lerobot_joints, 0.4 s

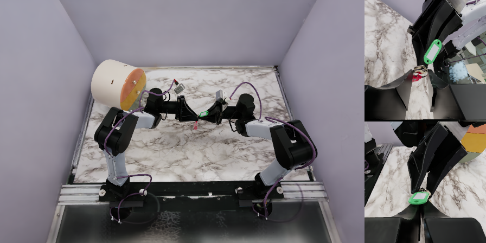R joints 18 93 38 54 -70 0, 293 -47 189, 5 100 0, 100 -5 -2, 2. L joints -27 110 54 57 67 -40, 299 -21 182, -6 -100 0, -76 5 65, 30. Camera -173 44 954, 50 -1 -87, -2 -100 0
{"right_j1.pos": 17.5, "right_j2.pos": 93.5, "right_j3.pos": 38.2, "right_j4.pos": 54.5, "right_j5.pos": -69.8, "right_j6.pos": 0.0, "right_grip.pos": 2, "left_j1.pos": -26.6, "left_j2.pos": 110.0, "left_j3.pos": 53.6, "left_j4.pos": 56.8, "left_j5.pos": 67.5, "left_j6.pos": -40.5, "left_grip.pos": 33}

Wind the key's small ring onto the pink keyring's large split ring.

{"right_j1.pos": 17.6, "right_j2.pos": 93.6, "right_j3.pos": 38.2, "right_j4.pos": 54.2, "right_j5.pos": -69.4, "right_j6.pos": 0.0, "right_grip.pos": 0, "left_j1.pos": -27.4, "left_j2.pos": 106.4, "left_j3.pos": 50.8, "left_j4.pos": 55.2, "left_j5.pos": 66.9, "left_j6.pos": -21.1, "left_grip.pos": 22}
